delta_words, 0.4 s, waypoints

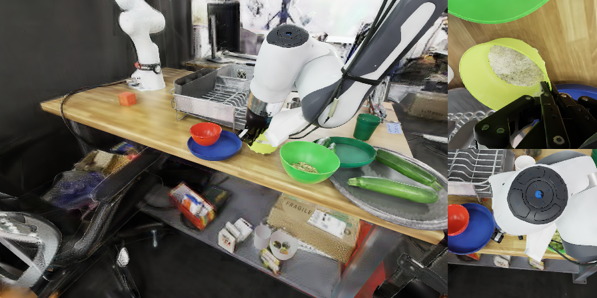R 90 345 574, -7 90 43, -77 23 -60, 4. Camera 404, 1 55 84, 100 -2 0

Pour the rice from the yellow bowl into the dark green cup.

R right 52 up 90 near 5 tipnear 10 ccw 12 tipright 1 close 4
